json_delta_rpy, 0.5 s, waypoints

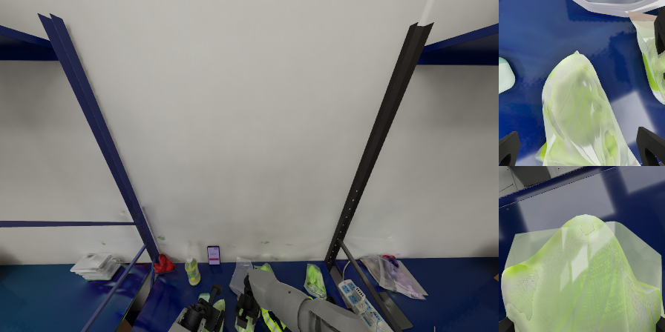R 448 76 27, -42 13 -90, 32 95 0, 65. L 447 225 111, 38 -18 -91, -39 -92 2, 89. Base. Camera 146 61 1008, 91 0 -42, 1 -100 0

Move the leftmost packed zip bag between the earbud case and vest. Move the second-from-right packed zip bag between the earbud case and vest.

{"right": {"position": {"x": 1.1, "y": 2.0, "z": -2.9}, "rotation": {"roll": 0.5, "pitch": -0.1, "yaw": -0.5}, "grip": 1.00}, "left": {"position": {"x": 1.5, "y": 19.4, "z": 21.6}, "rotation": {"roll": 1.4, "pitch": -0.5, "yaw": 0.2}, "grip": 1.00}}
